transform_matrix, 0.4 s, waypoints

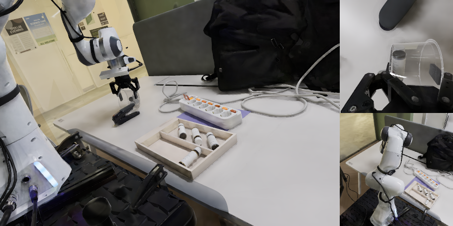R 516 363 60, -3 6 -100, -59 80 7, 78. Camera -19 -620 373, 56 73 -38, 68 -67 -29
matrix: -0.806 -0.591 -0.034 0.516 -0.591 0.804 0.056 0.363 -0.005 0.065 -0.998 0.060; gripper: 0.078

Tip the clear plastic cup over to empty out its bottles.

matrix: -0.805 -0.591 0.047 0.508 -0.593 0.803 -0.055 0.367 -0.005 -0.072 -0.997 0.071; gripper: 0.077
